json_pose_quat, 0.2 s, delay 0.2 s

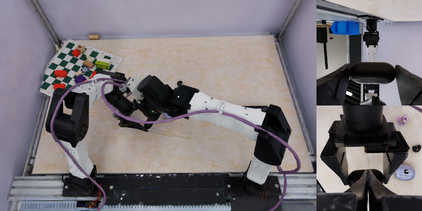R 232 85 174, 34 57 -75, 86 -51 0, 0. L 221 76 123, -42 -70 -58, 87 -49 -3, 69. Camera -156 10 960, 47 3 -88, 0 -100 -4
{"right": {"position": [0.232, 0.085, 0.174], "rotation": [0.174, -0.812, -0.465, -0.306], "gripper": 0.000}, "left": {"position": [0.221, 0.076, 0.123], "rotation": [0.221, 0.764, 0.453, -0.403], "gripper": 0.069}}

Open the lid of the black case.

{"right": {"position": [0.230, 0.090, 0.160], "rotation": [0.191, -0.807, -0.473, -0.297]}, "left": {"gripper": 0.028}}
